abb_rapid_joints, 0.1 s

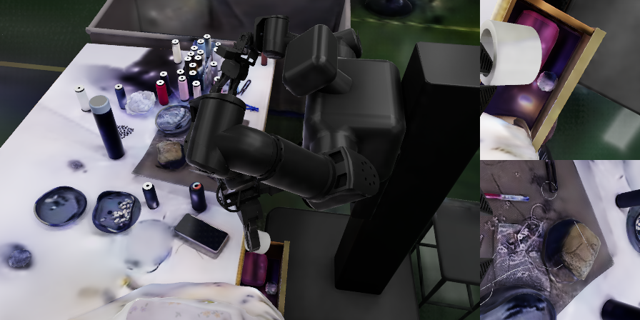R joints 22 -47 -28 -145 -12 68 65, 362 -288 361, 36 48 -80, 80 -60 0, 42. L joints -141 19 -155 -151 36 23 -38, 164 209 309, -15 22 -96, -46 85 27, 11. Camera 114 755 1325, 10 -64 -76, -99 -16 0
T_ROB_R: MoveAbsJ [22.1,-47.4,-27.8,-145.0,-12.1,68.0,64.9], vmax, fine, tool0;
T_ROB_R: g_MoveTo 42.2;
T_ROB_L: MoveAbsJ [-141.2,19.2,-155.3,-151.1,35.6,23.0,-37.7], vmax, fine, tool0;
T_ROB_L: g_MoveTo 11.2;

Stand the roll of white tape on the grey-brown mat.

T_ROB_R: MoveAbsJ [22.1,-49.1,-26.6,-144.4,-12.3,68.0,65.7], vmax, fine, tool0;
T_ROB_R: g_MoveTo 41.5;
T_ROB_L: MoveAbsJ [-141.8,19.1,-150.5,-146.3,32.9,15.9,-45.3], vmax, fine, tool0;
T_ROB_L: g_MoveTo 0.0;
